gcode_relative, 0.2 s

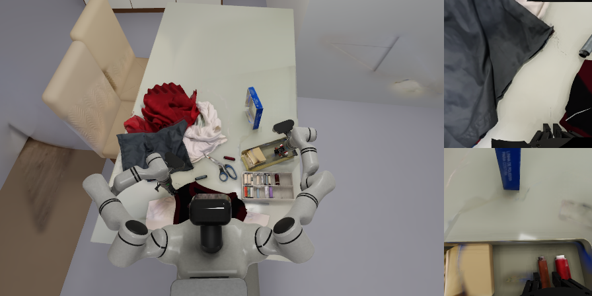R 488 -334 23, 27 10 -96, 34 -94 0, 24. L 288 208 9, 1 -1 -100, -61 -79 0, 9. Camera -130 -32 1221, 47 -1 -88, -2 -100 0

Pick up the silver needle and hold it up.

T1 G91 G1 X-1.9 Y3.9 Z11.4 A0.5 B-0.4 C1.4 S23.7
T2 G91 G1 X0.0 Y0.5 Z-0.8 A0.0 B0.0 C0.0 S9.2
